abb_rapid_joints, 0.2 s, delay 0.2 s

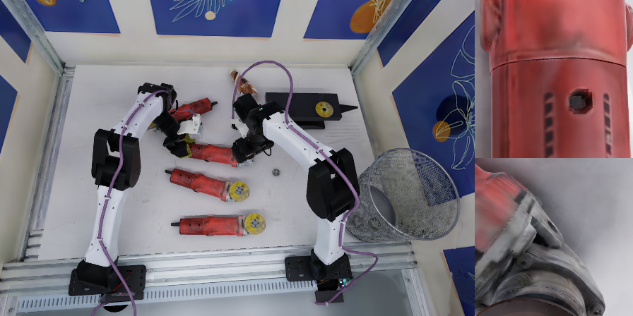R joints 28 119 96 -64 0 0, 363 -117 73, 4 2 -100, 48 -88 0, 68. L joints -16 148 126 -81 39 86, 399 80 33, -35 -55 -76, -94 20 28, 50. Camera -18 23 925, 39 -10 -91, -6 -99 9
T_ROB_R: MoveAbsJ [27.7,119.4,95.5,-63.6,0.4,-0.2], vmax, fine, tool0;
T_ROB_R: g_MoveTo 67.5;
T_ROB_L: MoveAbsJ [-16.1,147.9,125.8,-80.9,39.1,86.3], vmax, fine, tool0;
T_ROB_L: g_MoveTo 49.8;

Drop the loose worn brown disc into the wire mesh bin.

T_ROB_R: MoveAbsJ [28.3,118.9,96.0,-64.7,0.3,0.6], vmax, fine, tool0;
T_ROB_R: g_MoveTo 67.7;
T_ROB_L: g_MoveTo 8.5;
